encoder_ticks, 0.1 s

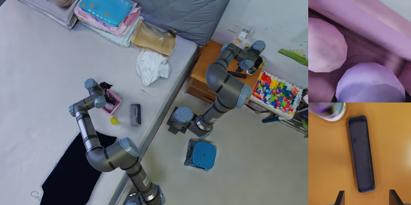R joints -188 -110 -99 -60 90 73, -209 -906 104, 0 0 -100, -16 99 0, 58. L joints -122 -138 -59 -86 85 39, 531 -177 45, -25 5 -97, -92 -34 22, 75. Camera 46 -6 1445, 13 -24 -96, -88 -48 0
-87,791,918,1362,3076,2876,58,661,472,1374,1065,3011,2495,75

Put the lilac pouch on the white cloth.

-87,791,918,1362,3076,2876,58,660,475,1373,1064,3011,2495,35
